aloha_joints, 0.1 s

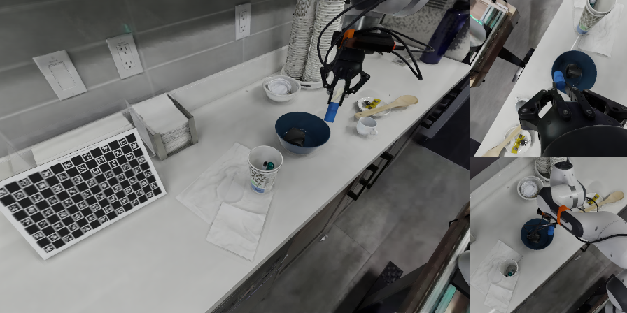R joints 22 14 -32 -109 23 105 41, 544 -12 159, -19 31 -93, 86 51 -1, 28. Camera 268 600 567, 52 -42 -74, -63 -78 0
[0.379, 0.239, -0.564, -1.899, 0.402, 1.830, 0.715, 0.32]

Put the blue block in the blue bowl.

[0.316, 0.414, -0.513, -1.719, 0.499, 1.689, 0.601, 0.00]
